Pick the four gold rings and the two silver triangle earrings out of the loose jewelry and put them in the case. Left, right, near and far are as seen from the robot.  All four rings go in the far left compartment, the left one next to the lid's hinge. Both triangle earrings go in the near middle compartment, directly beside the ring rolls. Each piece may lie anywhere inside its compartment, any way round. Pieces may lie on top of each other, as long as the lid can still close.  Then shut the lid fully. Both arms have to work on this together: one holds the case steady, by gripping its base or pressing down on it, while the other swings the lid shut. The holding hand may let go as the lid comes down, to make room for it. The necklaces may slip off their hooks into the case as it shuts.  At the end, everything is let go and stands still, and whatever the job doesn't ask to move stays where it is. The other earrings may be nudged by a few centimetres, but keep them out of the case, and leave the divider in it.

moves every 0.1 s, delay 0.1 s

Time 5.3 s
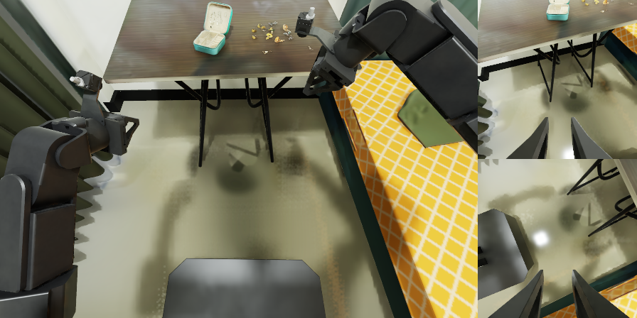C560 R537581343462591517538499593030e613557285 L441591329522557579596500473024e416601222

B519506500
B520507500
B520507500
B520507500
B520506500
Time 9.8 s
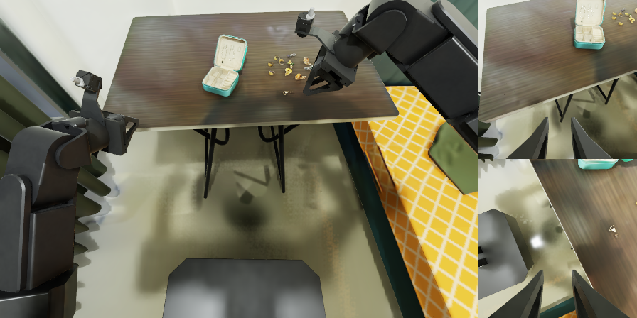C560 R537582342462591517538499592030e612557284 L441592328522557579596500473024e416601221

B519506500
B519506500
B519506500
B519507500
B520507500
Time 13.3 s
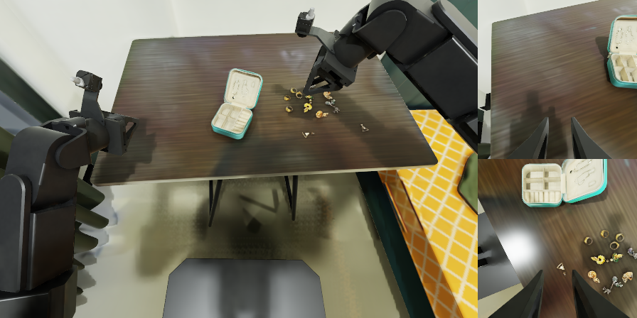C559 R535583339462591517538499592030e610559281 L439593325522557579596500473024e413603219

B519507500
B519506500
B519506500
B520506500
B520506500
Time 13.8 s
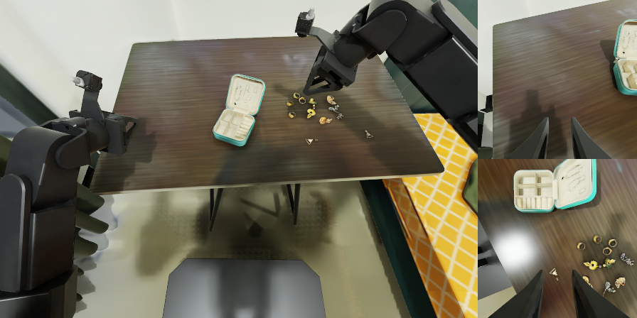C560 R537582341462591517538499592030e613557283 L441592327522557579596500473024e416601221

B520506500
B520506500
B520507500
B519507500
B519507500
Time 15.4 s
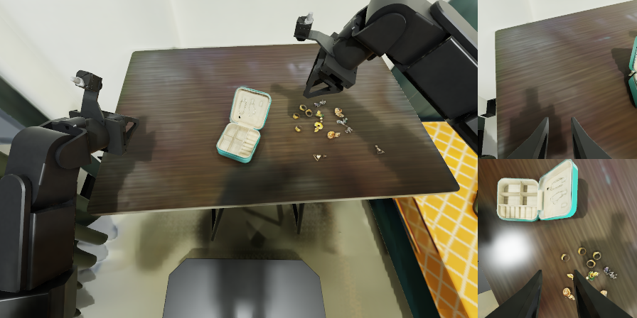C560 R538584342464592514531497595035e612556285 L441592329522557579596500473024e416601223

R504521508500486490500e495472519
R510522507500486488500
R510524507499487489500
R507526507499487490500e487482517
R502522507500486490500e484478520
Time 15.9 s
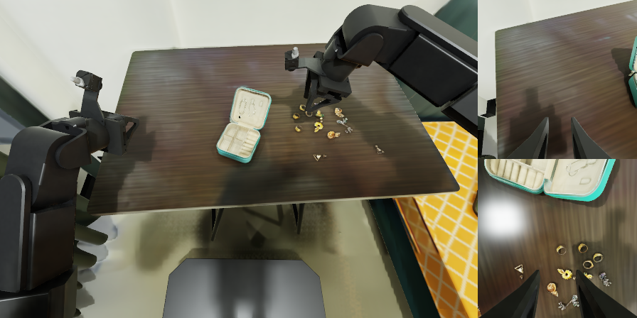C560 R540595343477597505503495600038e609548292 L441592329522557579596500473024e416601223

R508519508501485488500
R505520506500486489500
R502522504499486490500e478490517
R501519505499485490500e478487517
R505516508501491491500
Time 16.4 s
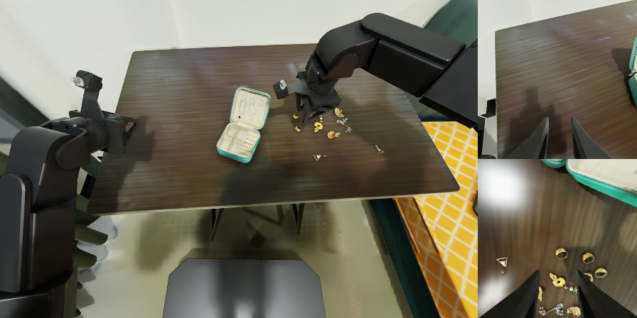C560 R542606344493600501474497596038e602543299 L441592329522557579596500473024e416601223

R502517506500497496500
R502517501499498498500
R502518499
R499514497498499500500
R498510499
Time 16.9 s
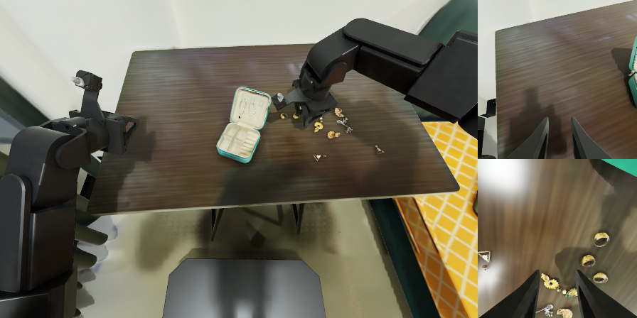C560 R544612346500600502466498594038e597543302 L441592329522557579596500473024e416601223

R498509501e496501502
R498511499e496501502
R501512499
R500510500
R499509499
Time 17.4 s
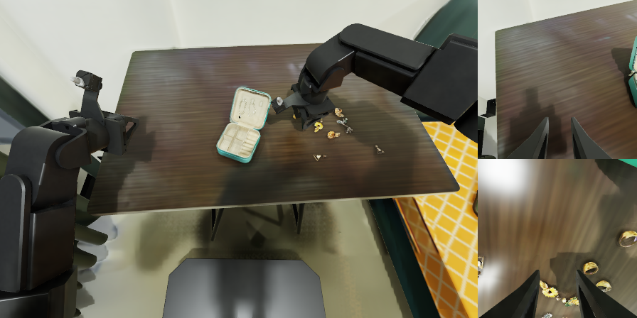C560 R543615347499600502466498594038e596544302 L441592329522557579596500473024e416601223

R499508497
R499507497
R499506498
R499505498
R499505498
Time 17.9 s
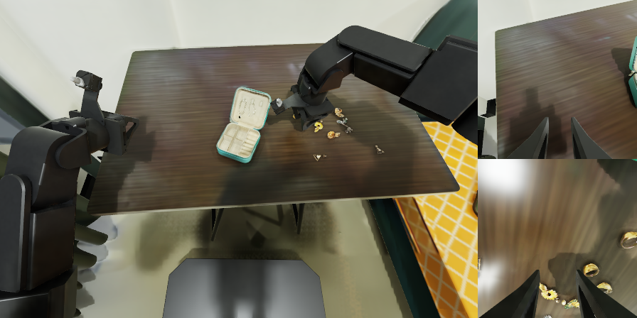C560 R543616347499600502466498594038e596544302 L441592329522557579596500473024e416601223

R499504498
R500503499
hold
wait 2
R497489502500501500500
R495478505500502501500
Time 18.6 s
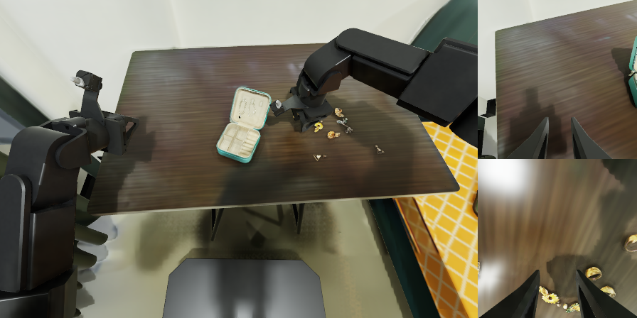C560 R543617346500600500467500594038e595544302 L441592329522557579596500473024e416601223

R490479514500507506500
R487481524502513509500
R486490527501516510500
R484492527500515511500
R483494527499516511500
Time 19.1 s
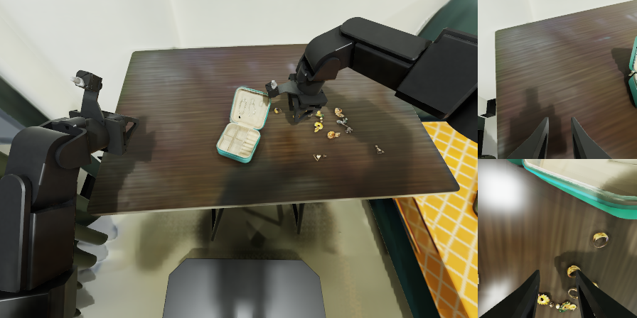C560 R538613353488599500483498599038e593543304 L441592329522557579596500473024e416601223

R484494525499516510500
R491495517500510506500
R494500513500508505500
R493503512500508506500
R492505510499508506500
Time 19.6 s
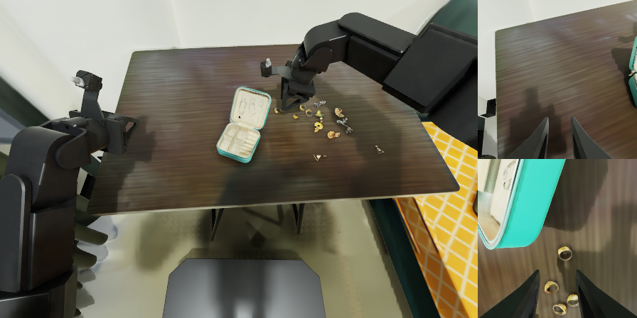C560 R531612361475597503503498600038e589544305 L441592329522557579596500473024e416601223

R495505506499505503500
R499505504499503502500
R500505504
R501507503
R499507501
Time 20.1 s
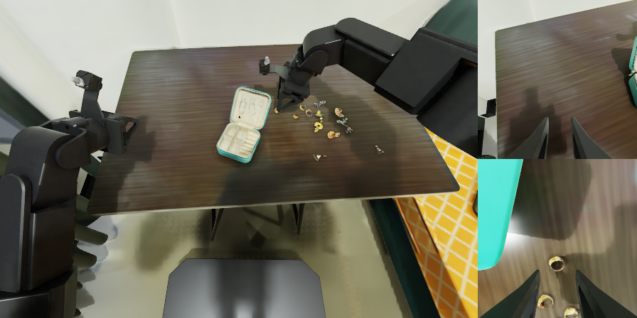C560 R530615364471596504510499600038e586546306 L441592329522557579596500473024e416601223

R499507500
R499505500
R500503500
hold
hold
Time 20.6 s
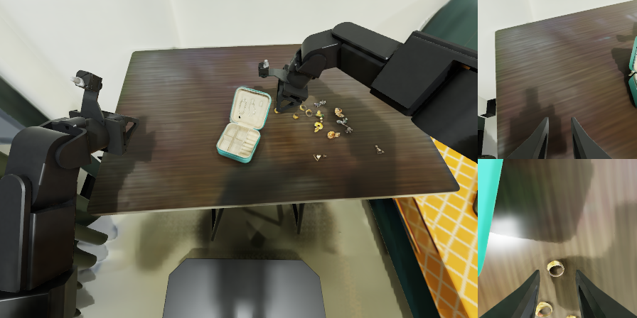C560 R529617364470595504510499599038e585547306 L441592329522557579596500473024e416601223

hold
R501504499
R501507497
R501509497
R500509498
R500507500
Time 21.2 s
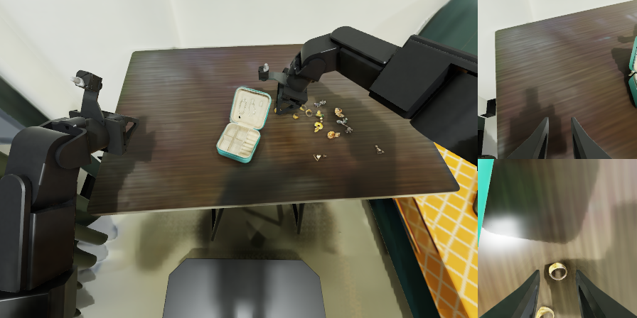C560 R529619364470595504510499600038e584548306 L441592329522557579596500473024e416601223

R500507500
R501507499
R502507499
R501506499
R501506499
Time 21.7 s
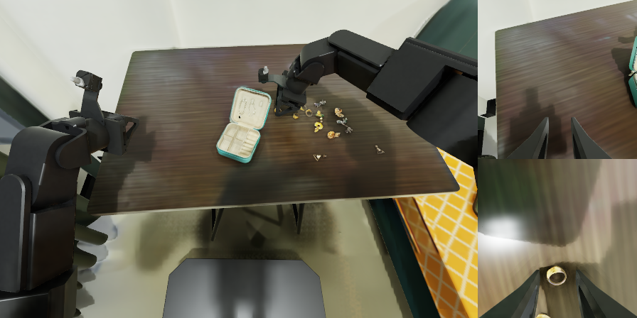C560 R529621364469595504510499599038e584548306 L441592329522557579596500473024e416601223

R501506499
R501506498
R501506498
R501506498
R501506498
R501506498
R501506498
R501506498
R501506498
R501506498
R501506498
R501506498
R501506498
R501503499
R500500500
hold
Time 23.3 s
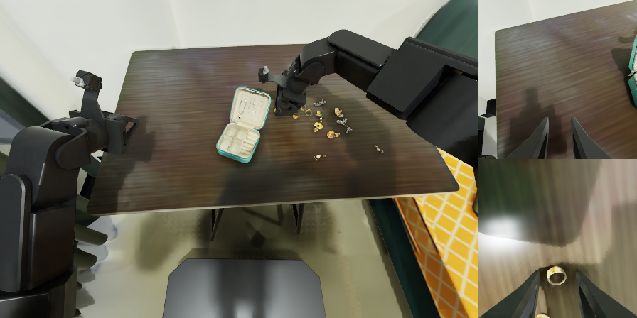C560 R529621364469595504510499600039e583548306 L441592329522557579596500473024e416601223

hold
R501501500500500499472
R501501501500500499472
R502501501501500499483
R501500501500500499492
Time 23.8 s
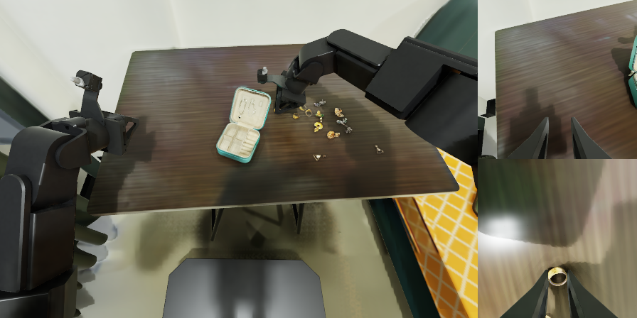C560 R529621364470595503509499600019e583548306 L441592329522557579596500473024e416601223

R501500501500500499492
R501500501501500500492
R502488501
R502475501
R500454501
R501439503
R497430496505499501490
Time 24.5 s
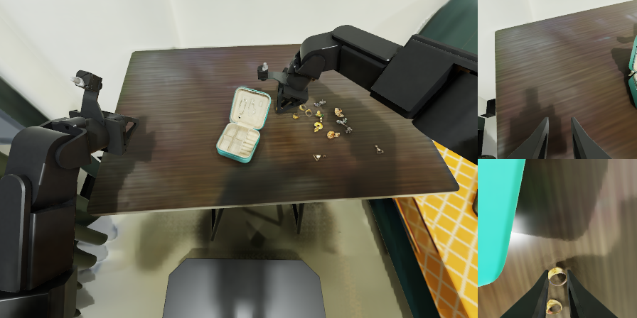C560 R530615361473596500511503599019e586547305 L441592329522557579596500473024e416601223

R495434484505500500490
R492457468504499499490
R490474463504499499490
R489482459503499499490
R492492469e516489495
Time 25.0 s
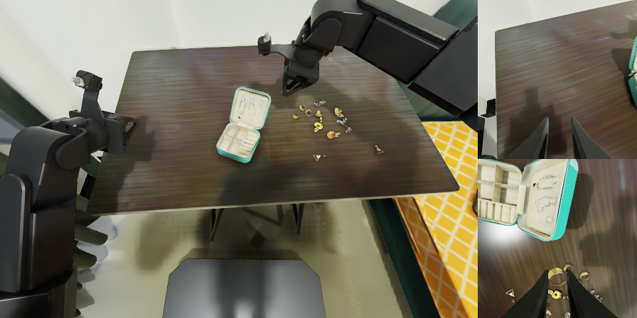C560 R529594353478597506518498598019e598542302 L441592329522557579596500473024e416601223

R493494469501498500490e514484496
R501493468502501494490
R496489460502500497490
R494492469502497499490e510487497
R489500468501498498490e502486502
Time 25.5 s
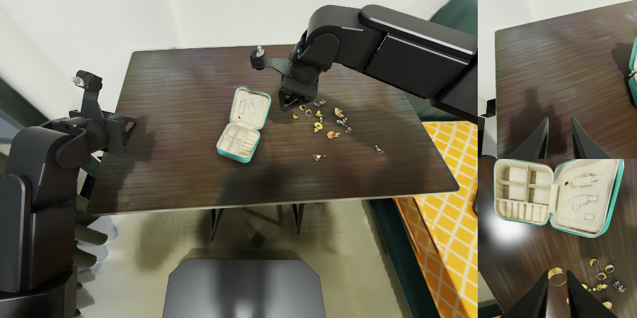C560 R525593338481598507522498597019e603540299 L441592329522557579596500473024e416601223

R490500469501502494490
R482495464502501495490
R485496473502498498490
R475503486501498499490e478486515
R472512500501503496490e465484521
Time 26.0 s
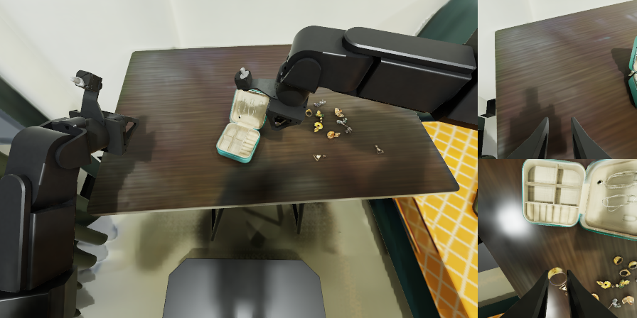C560 R520595327488599508529496596019e600538301 L441592329522557579596500473024e416601223

R466510506502501492490
R465507516502502495490
R473511523501503496490
R478512528502505496490e461485514
R487507520502504497490e471479511
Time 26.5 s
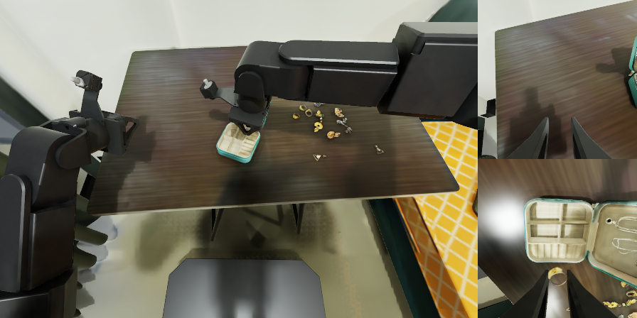C560 R504603330496600507533495594019e581536310 L441592329522557579596500473024e416601223

R490504519503502496490
R489505518502503498490
R489510516501503497490
R487508511e476491505
R491508508e480489504
